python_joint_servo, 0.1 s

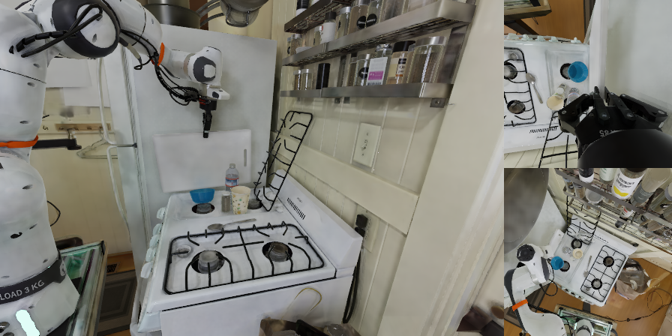R joints 29 16 8 -90 8 108 45, 512 418 296, -6 16 -99, 21 97 14, 15. Camera 251 -533 467, 45 84 -32, 89 -46 5
arm.servo_j([0.502, 0.282, 0.140, -1.563, 0.133, 1.887, 0.785])
arm.gripper.move(0.015)

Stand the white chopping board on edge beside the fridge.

arm.servo_j([0.495, 0.296, 0.141, -1.567, 0.145, 1.895, 0.766])
arm.gripper.move(0.000)
